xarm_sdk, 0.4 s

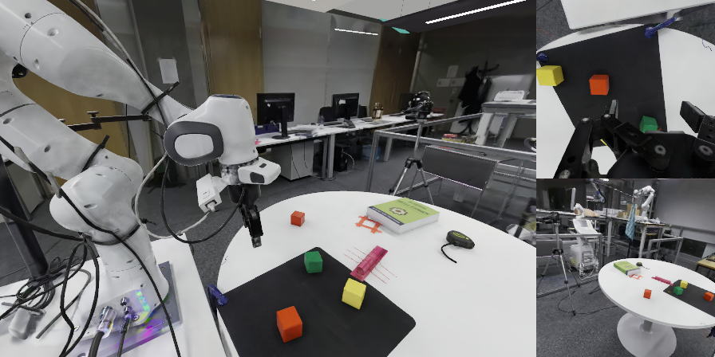R 291 -146 228, 8 -2 -100, 17 99 -1, 86. Camera 113 -578 575, 43 82 -37, 88 -48 -3
arm.set_servo_cartesian([291.3, -145.6, 228.5, -179.6, 4.9, 170.4])
arm.set_gripper_position(844)

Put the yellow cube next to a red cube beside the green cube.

arm.set_servo_cartesian([284.3, -287.0, 147.3, -179.6, 1.1, 169.7])
